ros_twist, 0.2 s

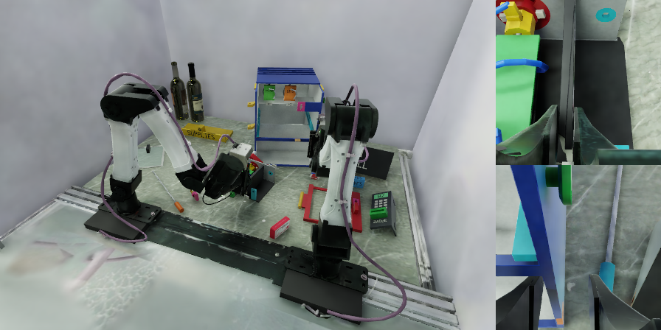R 462 -202 95, 95 27 -15, 27 -96 0, 26. L 218 -15 67, 95 -20 -25, -20 -98 1, 8. Camera -447 -266 627, 77 29 -58, 35 -94 0

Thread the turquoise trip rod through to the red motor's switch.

right_twist: {linear: {x: 0.000, y: 0.002, z: -0.003}, angular: {x: 0.00, y: 0.00, z: 0.00}}
right_gripper: {position: 0.027}
left_twist: {linear: {x: 0.000, y: 0.000, z: 0.000}, angular: {x: 0.00, y: 0.00, z: 0.00}}
left_gripper: {position: 0.000}
